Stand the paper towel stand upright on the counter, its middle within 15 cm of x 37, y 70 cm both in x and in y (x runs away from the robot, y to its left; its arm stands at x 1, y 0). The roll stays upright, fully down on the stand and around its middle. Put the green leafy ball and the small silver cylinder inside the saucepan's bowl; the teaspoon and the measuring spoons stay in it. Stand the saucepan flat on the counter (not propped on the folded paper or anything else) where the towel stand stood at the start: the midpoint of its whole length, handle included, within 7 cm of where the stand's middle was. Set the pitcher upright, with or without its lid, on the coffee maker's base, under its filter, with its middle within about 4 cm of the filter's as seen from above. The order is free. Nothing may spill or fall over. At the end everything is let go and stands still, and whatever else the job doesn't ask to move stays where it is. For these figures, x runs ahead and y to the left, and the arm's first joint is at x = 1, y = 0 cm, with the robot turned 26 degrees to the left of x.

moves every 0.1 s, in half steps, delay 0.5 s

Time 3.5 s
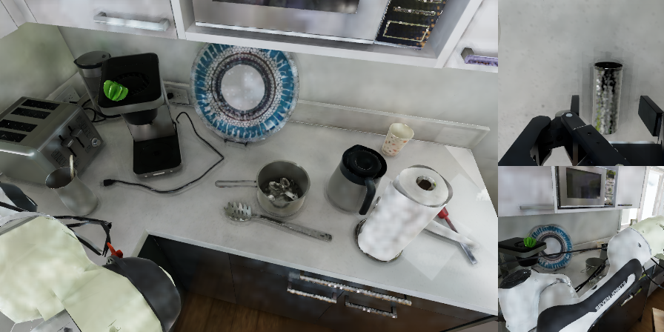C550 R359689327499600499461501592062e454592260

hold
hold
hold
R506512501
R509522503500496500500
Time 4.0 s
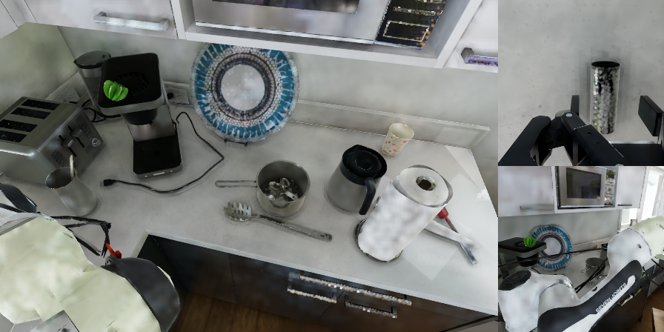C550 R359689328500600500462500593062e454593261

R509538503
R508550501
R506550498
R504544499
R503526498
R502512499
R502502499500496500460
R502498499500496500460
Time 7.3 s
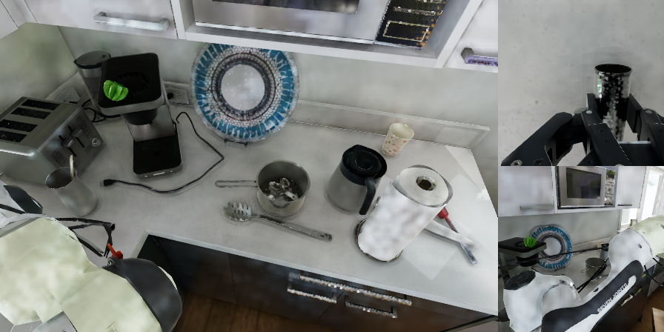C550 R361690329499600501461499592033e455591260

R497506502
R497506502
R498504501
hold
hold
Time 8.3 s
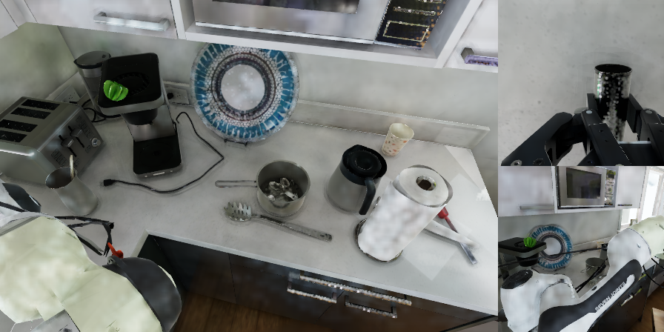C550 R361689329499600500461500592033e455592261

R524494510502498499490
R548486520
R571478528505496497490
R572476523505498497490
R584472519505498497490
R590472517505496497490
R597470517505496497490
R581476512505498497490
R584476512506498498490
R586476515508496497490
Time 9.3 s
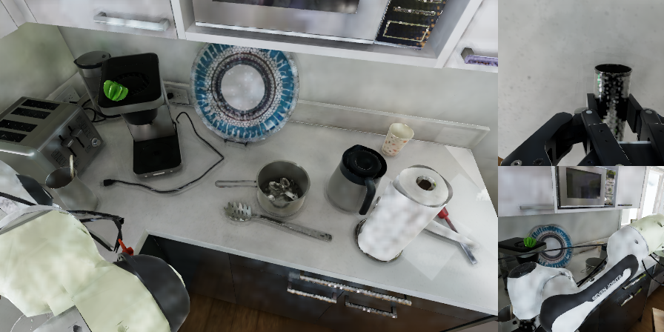C550 R369687336500600501459499591033e458590261

R594474520508496497490
R579478516508498497490
R580476517507498500490
R583476518507498500490
R591474522509496499490
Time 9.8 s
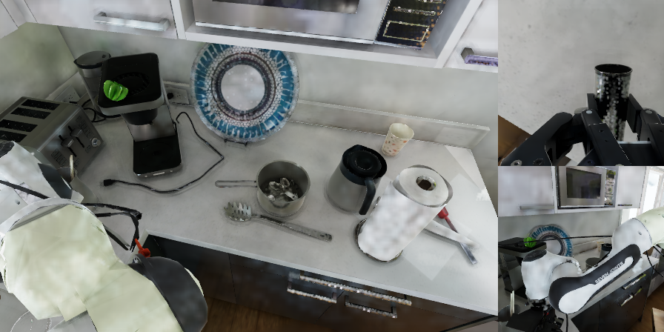C550 R382683341502600502457499590033e464586258

R575478516507498500490
R577478517507498500490
R580478517508496501490
R591476522510496500490
R575478516509498499490
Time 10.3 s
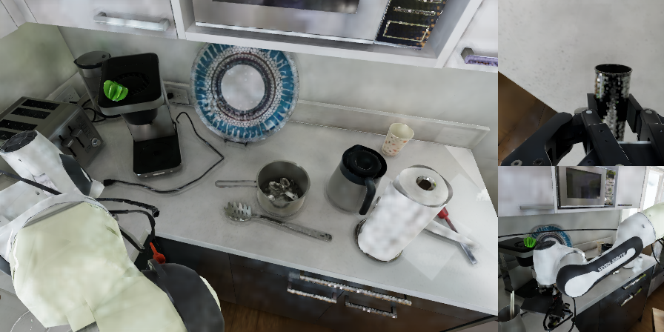C550 R396679346503600504455498589033e469582255

R578476514509498499490
R578476514507496500490
R590474517508496501490
R575478513508498501490
R580478513508498501490
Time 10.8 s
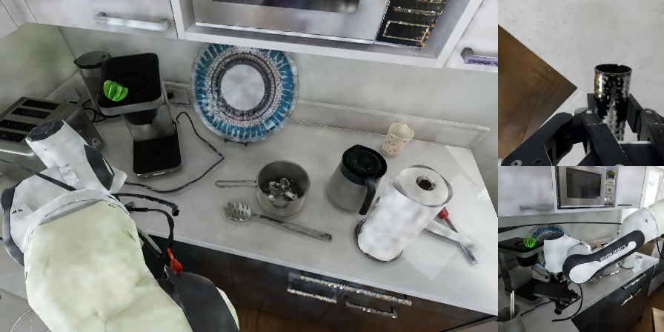C550 R410675352504600506454497589033e473579252

R580478510509496499490
R590474513509496499490
R572478508507498500490
R576478508507498500490
R579478508508496501490
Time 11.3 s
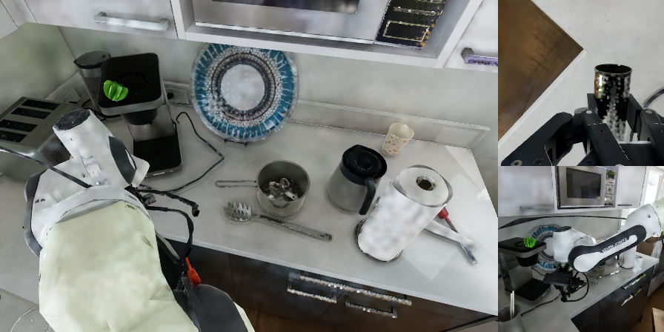C550 R423672357504600508452495588033e477577249

R590476510510496500490
R575480506510496500490
R578478507509496499490
R579478506509496499490
R589476509509496499490
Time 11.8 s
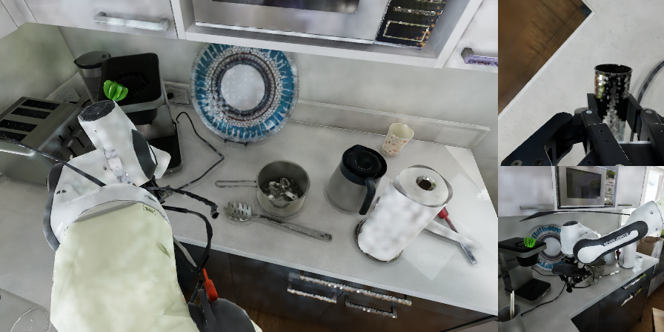C550 R437668361505599510450494586033e480575247

R572482506507498500490
R576482508508498501490
R579482508508496501490
R588482511510496500490
R573484507507496500490
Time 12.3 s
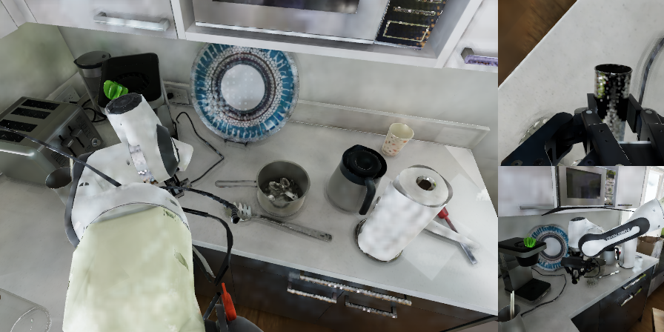C550 R451664364506599512448492585033e482574244

R575486506507496500490
R577486509507496500490
R587486513509496499490
R571488511509498499490
R574488512508498501490
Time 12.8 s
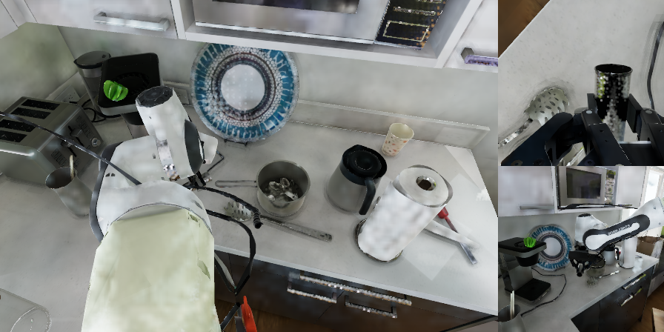C550 R466662368506599515446491584033e485573243

R575490513508496501490
R586488518510496500490
R571490514509496499490
R573492517507496500490
R575494521507496500490
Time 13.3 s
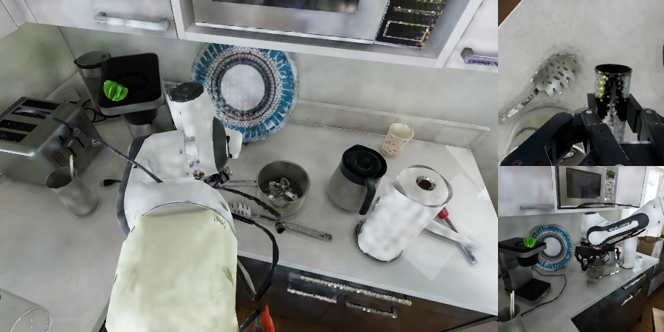C550 R480660371506598516444490583033e487573242

R585496528507496500490
R570498527507496500490
R573504532507496500490
R576510535507496500490
R585512538509496499490
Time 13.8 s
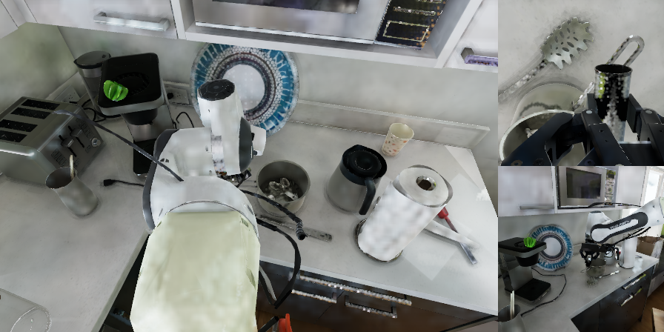C550 R494659373506598519442488581033e490573243

R567510534507498500490
R567522534507498500490
R567532534507496500490
R565538533506496498490
R559556529506496498490
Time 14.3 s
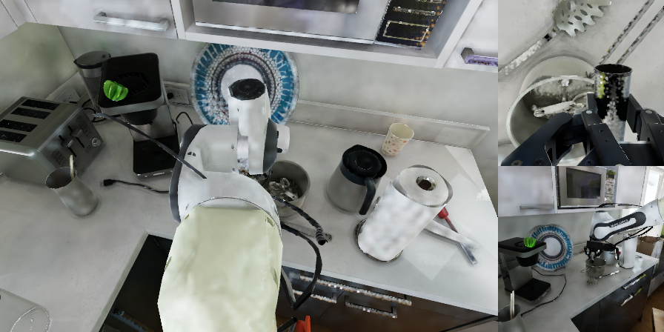C550 R508660376505598521440486579033e492574245

R548568527506498498490
R533562523506498498490
R521562517
R511554509
R506548505
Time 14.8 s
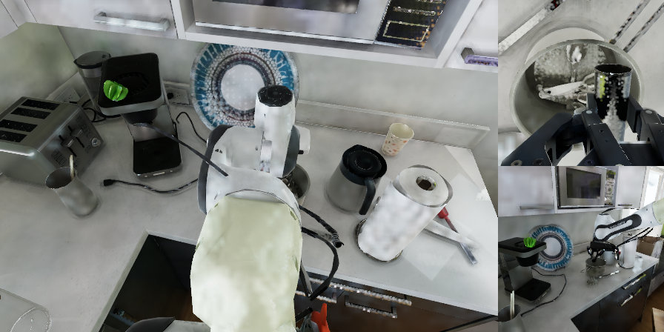C550 R520666380505597523439485578033e495576249

R506540501
R504534499
R504526499
R504522499
R504520499
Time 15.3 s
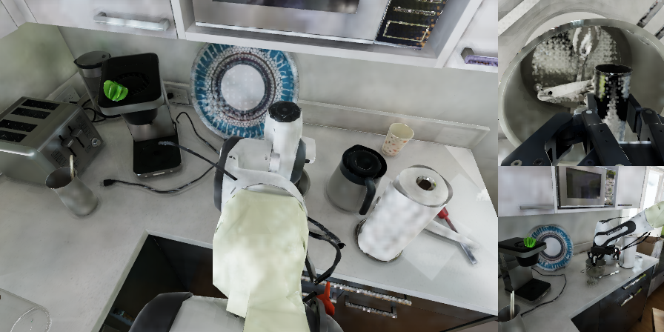C550 R524678383505597523438485577033e498579255

R504520499
R504518499
R504518499
R504512499
R506508498
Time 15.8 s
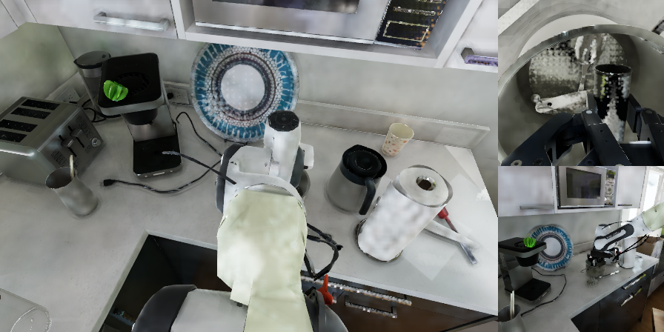C550 R524683383505597523438484577033e498581257

R506504498
R506502498
R504502499
R503502498
R502502496
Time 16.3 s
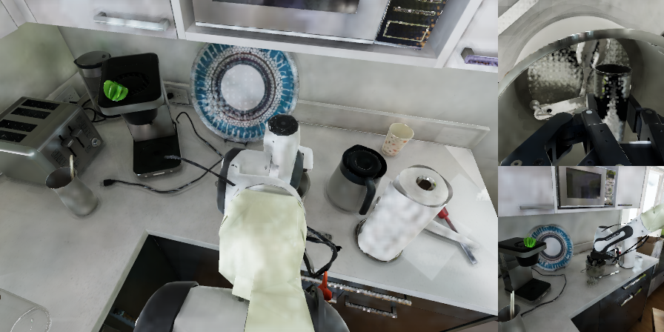C550 R524685383505597523438484577033e498581258

R501500494
R499496496
R498494497
R495492496
R495494496
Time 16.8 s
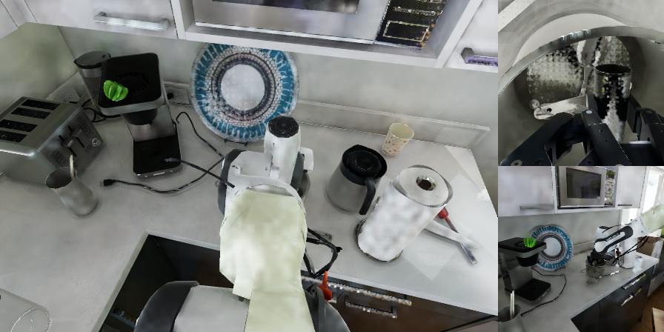C550 R525686383505597525438484577033e498581258

R498496497
R499498496
hold
hold
hold
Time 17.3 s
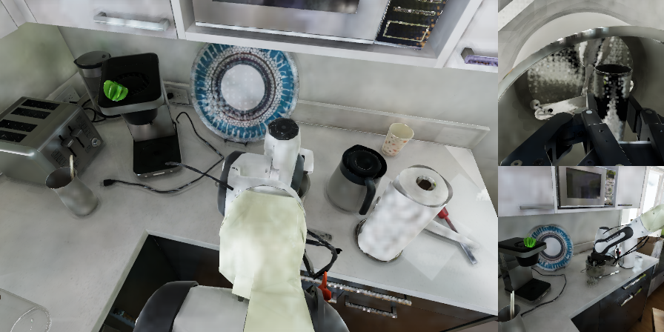C550 R525686383506597526438483577033e498581258

hold
hold
R501500502498500501515
R501500502498500501515
R501500502500500500515
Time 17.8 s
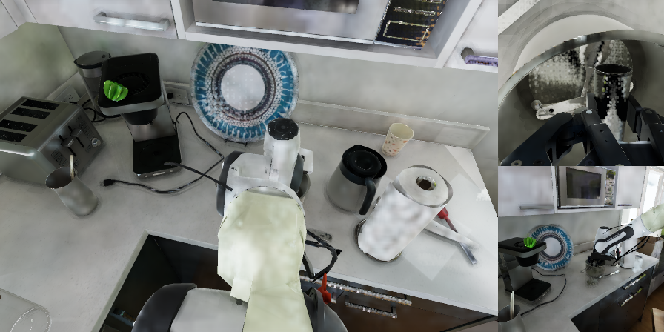C550 R525686382506597525438483577033e498581257

R501500502500500500509
hold
hold
hold
hold
hold
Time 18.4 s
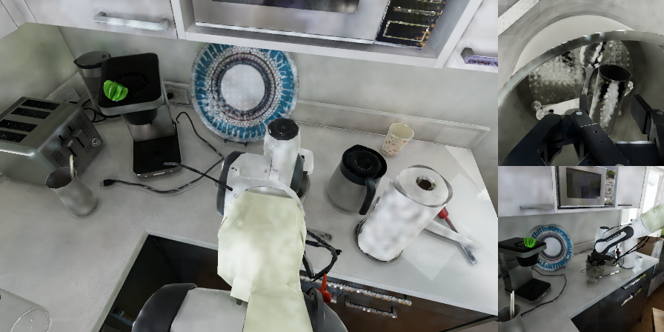C550 R524686382505597525438483577048e498581257

hold
hold
R500492500
R500486497
R499460491
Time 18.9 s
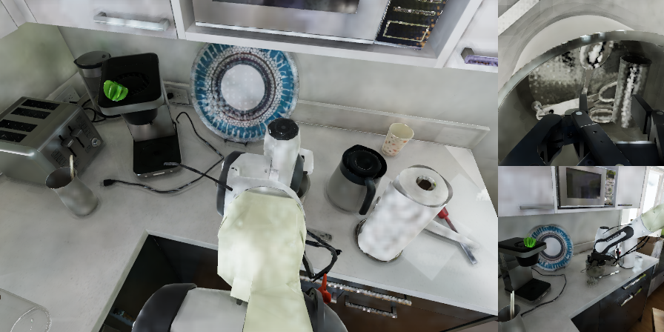C550 R524686383505597526438483577048e498580256

R497436482
R501400470497504500500
R504374461499506498500
R523360452499516496500
R538358446500526493500
R562372442501538487500
R580386444499546481500
R591402446500552478500
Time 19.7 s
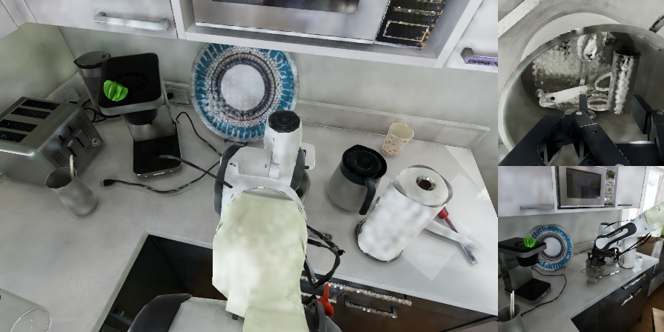C550 R525674381506596526439483577048e497578251

R598412451500556478500
R601418456498558477500
R603420460497560478500
R604420464497560478500
R605420466496560476500
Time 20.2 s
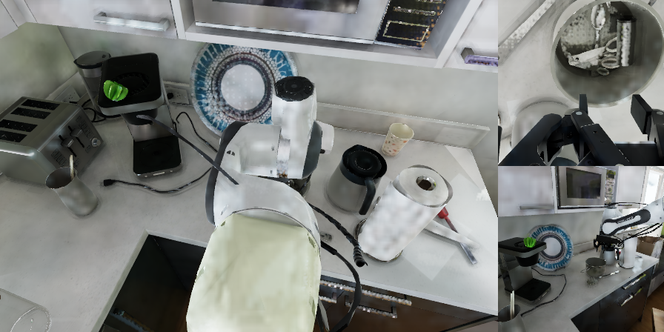C550 R535649371517595525453485587048e495572240

R608422469496558476500
R608424473494558477500
R612428478493560476500
R614430481491560477500
R609440485491556477500
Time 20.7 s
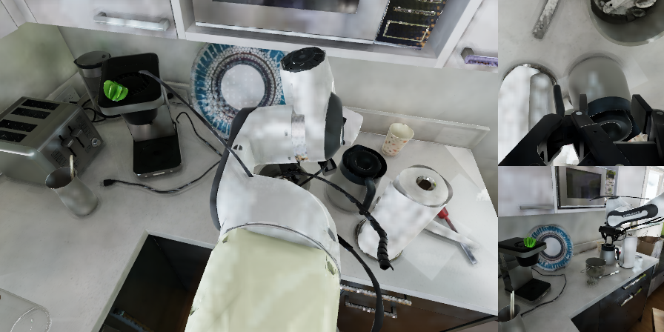C550 R553633361534593514484491598048e496572237

R605448490491552480500
R591458495492546481500
R593470494492542481500
R590480493492540481500
R586486491491536484500
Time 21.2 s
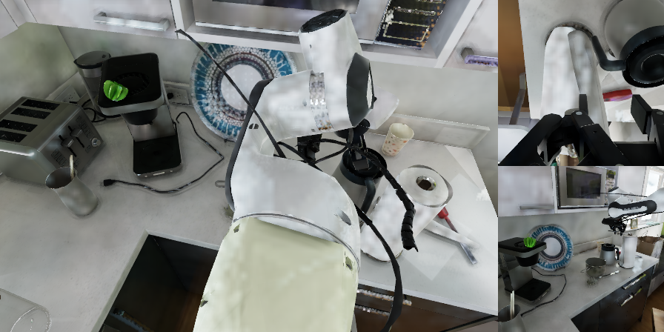C550 R571619351546589496516496599048e498574243

R565492499495528486500
R556500503495522486500
R548506503496518488500
R543508499496516488500
R540510499498516490500
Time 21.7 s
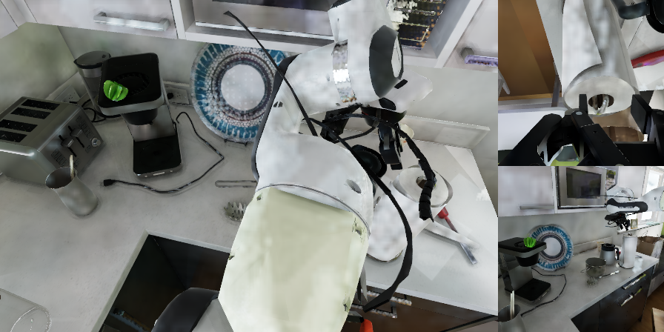C550 R585613346549585480538500592048e503579253

R536508499498514490500
R530506501498512490500
R527508503498510490500
R524510503498508490500
R524512503499508491500
